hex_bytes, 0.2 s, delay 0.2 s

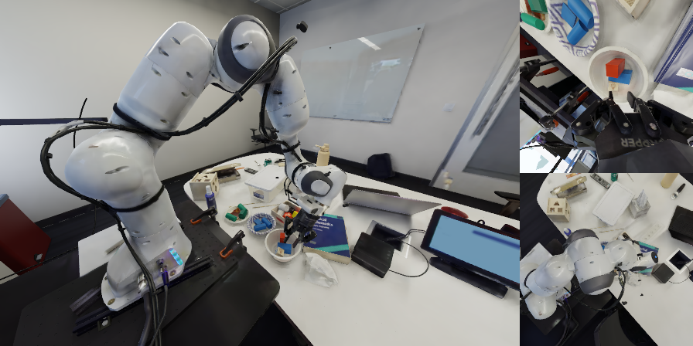R 111 542 436, -48 86 -16, 87 44 -22, 38. Camera 631, -1 45 89, 100 2 0

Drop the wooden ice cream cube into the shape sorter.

7FA7C98508008008008FD
